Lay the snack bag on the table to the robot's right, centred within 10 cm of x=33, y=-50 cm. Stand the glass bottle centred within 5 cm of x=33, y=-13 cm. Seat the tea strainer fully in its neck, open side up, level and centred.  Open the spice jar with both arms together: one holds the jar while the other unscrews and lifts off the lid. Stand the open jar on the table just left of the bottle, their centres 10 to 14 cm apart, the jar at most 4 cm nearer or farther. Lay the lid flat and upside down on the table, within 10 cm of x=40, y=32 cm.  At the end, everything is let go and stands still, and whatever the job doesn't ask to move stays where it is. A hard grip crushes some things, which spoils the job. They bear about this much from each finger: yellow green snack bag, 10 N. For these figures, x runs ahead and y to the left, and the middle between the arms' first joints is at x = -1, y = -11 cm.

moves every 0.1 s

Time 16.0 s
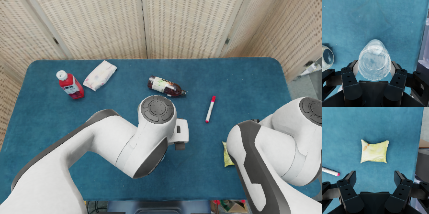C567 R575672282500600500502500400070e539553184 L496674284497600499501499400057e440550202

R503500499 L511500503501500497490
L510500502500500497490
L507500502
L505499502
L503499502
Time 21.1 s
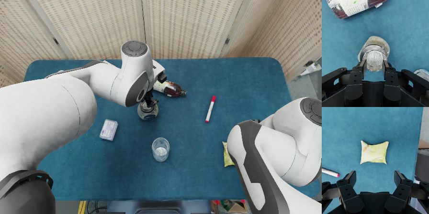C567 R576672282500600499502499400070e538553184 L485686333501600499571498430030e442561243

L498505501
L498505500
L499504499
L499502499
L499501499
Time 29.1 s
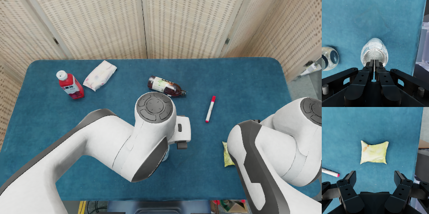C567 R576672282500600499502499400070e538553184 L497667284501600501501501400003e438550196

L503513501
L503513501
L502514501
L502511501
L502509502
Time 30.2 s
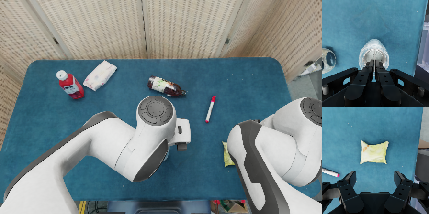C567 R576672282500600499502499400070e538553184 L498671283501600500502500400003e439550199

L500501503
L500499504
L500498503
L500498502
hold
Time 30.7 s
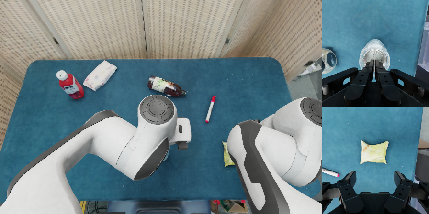C567 R576672282500600499502499400070e538553184 L498672284500600501501501400003e439550200

hold
hold
hold
L499500500499500500514
L499500499499500500510
L499500499499500500509
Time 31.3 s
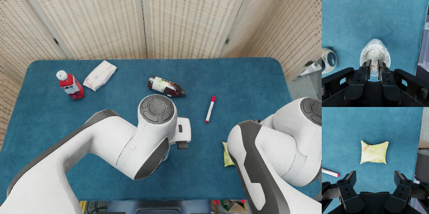C567 R576672282500600499502499400070e538553184 L498672284500600501502501400013e439550200

L500501499
L500492499
L500484499
L500476500
L499471500
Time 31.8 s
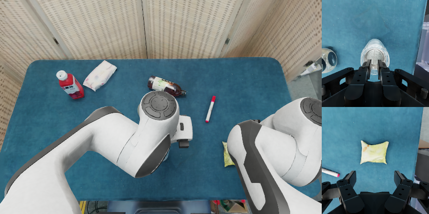C567 R576672282500600500502500400070e538553184 L499669285499600499502499400013e439550199

R487501509500499500515 L484474501501499495500
R475502517500498500515 L470480502502499490500
R465504523500497500511 L460487502501499486500
R458507528500497501500 L453494500501499483540
R456509531500497501500 L453499500503499482540
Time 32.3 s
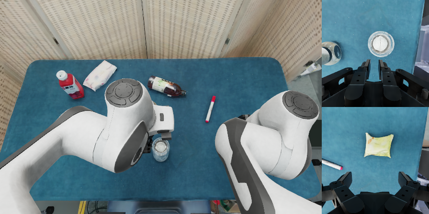C567 R567671287501600500505500400085e539553185 L488663288510599499504498400021e434550192

R458510532500497501500 L456502500504499482540
R458511533500497501500 L459508501504499482540
R458512534501497502500 L461512503505498482540
R459512534501497502500 L463514505505498482540
R458512535501497502500 L463517506504498482533
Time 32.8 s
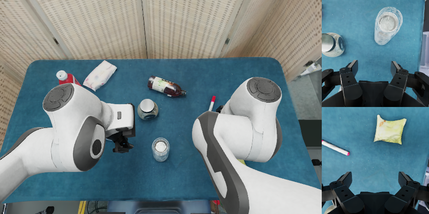C567 R552672296501600499509499400085e541551193 L472666291530595501507499400065e428551189

R458512535501497502500 L464519506504498482525
R459512534500497501500 L466520507504498482516
R459512534500497500500 L467523506504498483507
R459513534500496500500 L468526505504498483500
R460513534501496501500 L470526504504499484500
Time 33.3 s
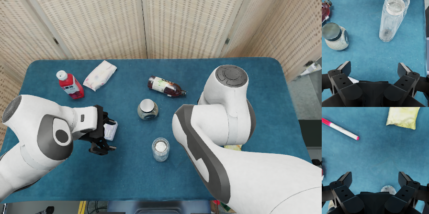C567 R536674305501600499512499401085e544551204 L457672293550587505510500401085e423550194

R459514534501496501500 L471529501504499484500
R458515534501496501500 L472530497503499484500
R459515533501496501500 L475529495502499484500
R457516533501496502500 L476529493502499484500
R455517533501496502500 L476529492502499484500
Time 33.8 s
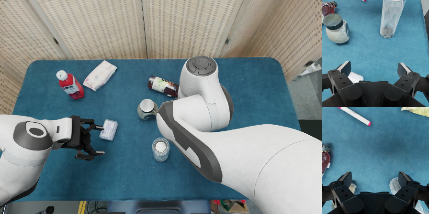C567 R523676314502600500516499401085e549552217 L445682291566575508513500401085e422550206

R453517533500496503500 L475530492502498484500
R451518532500496503500 L472532491503498485500
R450519532500497503500 L470534491503498485500
R451519530500497503500 L469535491503498485500
R452519530499497503500 L477527495502498490500
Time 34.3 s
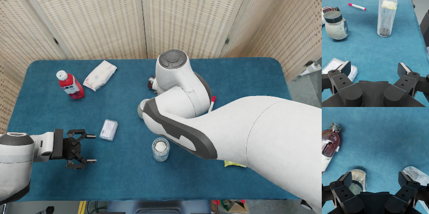C567 R506680322501600501521500402085e553556232 L435692285579560511515499401085e423553224

R453519529499496502500 L485520500502499495500
R456519529499497501500 L494512504
R457522529499497501500 L500504506
R461524527499497501500 L501501505503499499500
R465524525499497501500 L502500504503499499500
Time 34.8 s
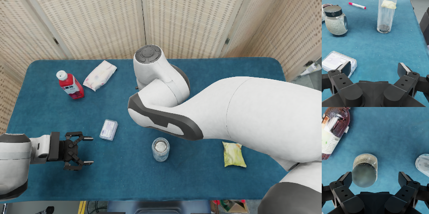C567 R490685329501600500525500403085e553564246 L432696285581558511515499401085e424556234

R476520520 L502500502
R484522516499497501500
R490522513
R493521510500497500500
R495520508
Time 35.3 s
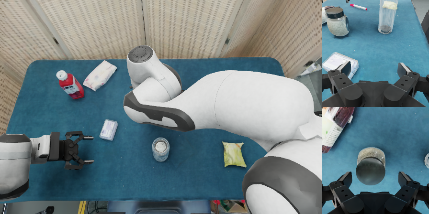C567 R485691332500600499527499404085e551569253 L433696286581557513515500401085e425556235

R495518507
R496517507
R496516507
R496516507
R495516507
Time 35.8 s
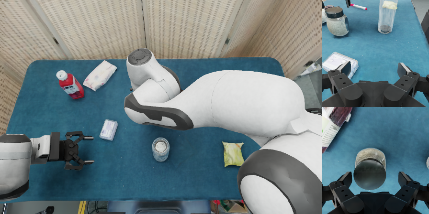C567 R486695332502600498528497404085e551571255 L433696285581557513515500401085e425556235

R495514508
R494511508502500502500
R494509508503500502500
R495507508503500502500
R495507507503499502500
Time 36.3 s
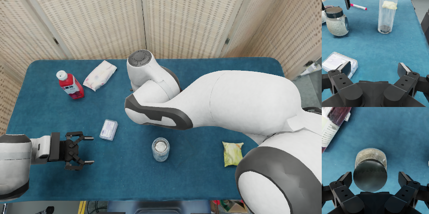C567 R485696333501600498528498404085e551572256 L433696285581557513515500401085e425556235

R495507507
R496507505
R497505503
R498503502
hold
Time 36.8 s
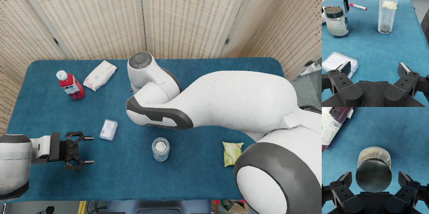C567 R484698334500600500529500404085e551574257 L433696285581557513515500401085e425556235

hold
R501498500
hold
hold
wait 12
R501499499500500500460
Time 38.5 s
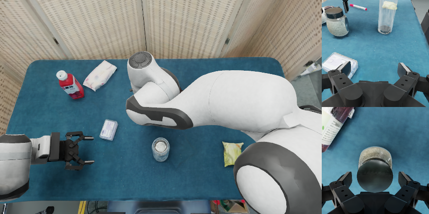C567 R484698334499600500528500404083e551574258 L433696285581557513515500401085e425556234

R501499499500500500460
R501499499500500500460
R501499499500500500460
R501500499500500500460
R501500499500500500460
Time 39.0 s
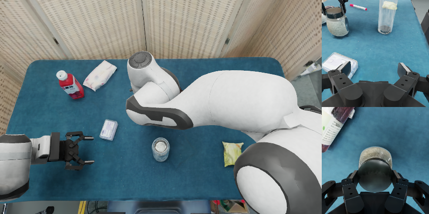C567 R484698334500600500529500404059e551573257 L433696285581557513515500401085e425556234

R500493498500500500460
R500486497500501500460
R496483488
R492481479500502500490
R487484467499503501490
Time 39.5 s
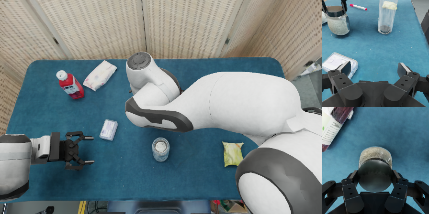C567 R484696332501600501528501404059e550571255 L433696285581557513515500401085e425556234

R483487459499504501490
R481490455499504501490
R481491455500504502490
R480492456500504502490
R480492456501504502490
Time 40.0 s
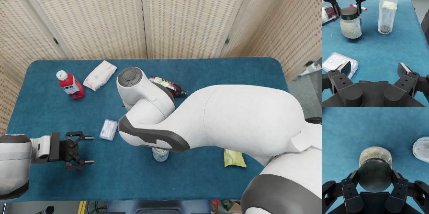C567 R479695316502600499525498403059e548566248 L433696285581557513515500401085e425556234

R480492457501504502490
R479491457501503502490
R479491457501503502490
R479490458501504502490
R478491458502504502490 L512508496500500495500
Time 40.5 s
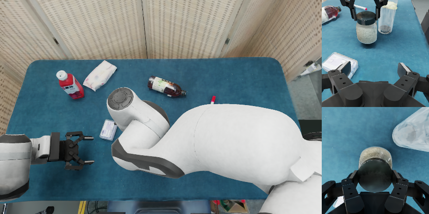C567 R474695299502600498523498403059e545561240 L433696285581557513515500401085e425557235

R478491459502504502490 L524515491501500491500
R478493461502503502490 L534522488502500486500
R479495463501503502490 L538528486501501484500
R483497475501503502490 L539531488501501483500
R486499485501503503490 L540532492501501483500
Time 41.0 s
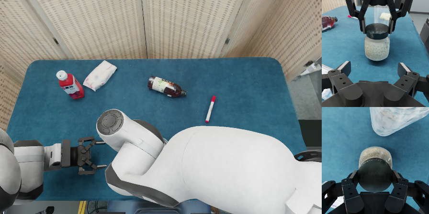C567 R470696285503600499520498402059e543558234 L446700281589544515516500401085e427562245

R488502494501503503490 L539529499502501484500
R489503500501502503490 L535525504502501485500
R489503502501501503490 L529520508502501487500
R488502503501500503490 L523517509502501490500
R487501504501500503490 L519514509502500492500
